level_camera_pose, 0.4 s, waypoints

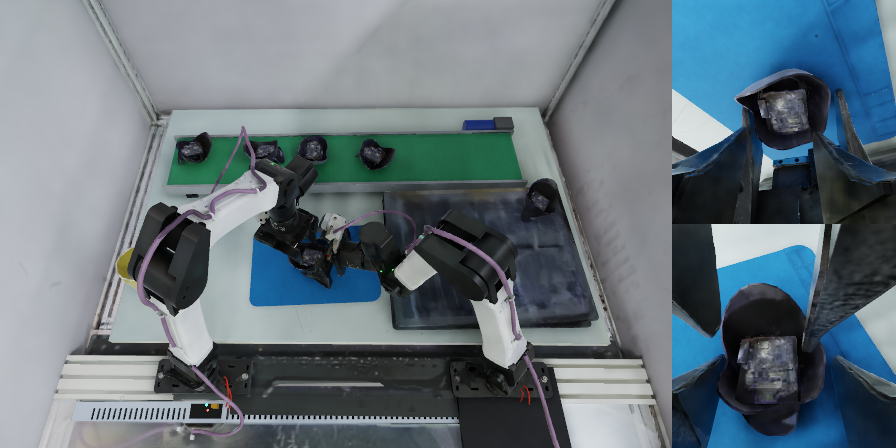R -72 918 448, -92 25 31, 32 2 95, 84. L -92 872 445, -1 100 3, 48 -2 88, 52. Camera 950, -2 86 50, 100 2 0
R482729362408525531532502595084 L477718361499600503548498588052

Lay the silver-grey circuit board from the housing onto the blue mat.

R481730361408524530531500595085 L477718362499600503538498593051
